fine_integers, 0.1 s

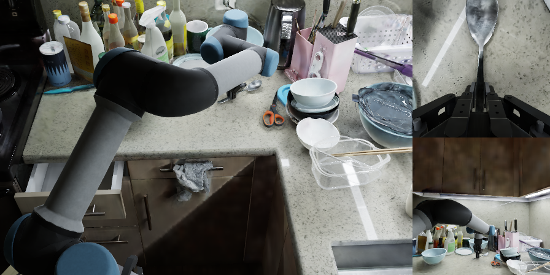R 831 62 27, -1 0 -100, -50 -87 0, 12. Camera -271 -400 1013, 63 32 -71, 45 -89 0
83089,6209,2656,30350,-8062,-198,1178

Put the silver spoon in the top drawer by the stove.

81408,7176,6539,30362,-8030,-105,0
